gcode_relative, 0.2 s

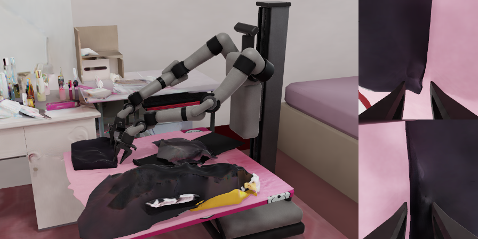R 632 -145 23, 34 25 -90, 94 -15 31, 29. L 654 46 19, 48 12 -87, -87 13 -47, 29. Camera 955 1703 825, -32 -88 -34, -94 34 0

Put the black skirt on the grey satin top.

T1 G91 G1 X0.1 Y0.2 Z-2.0 A0.2 B-0.3 C0.2 S0.0
T2 G91 G1 X0.9 Y0.0 Z-0.6 A0.2 B0.1 C0.2 S0.0
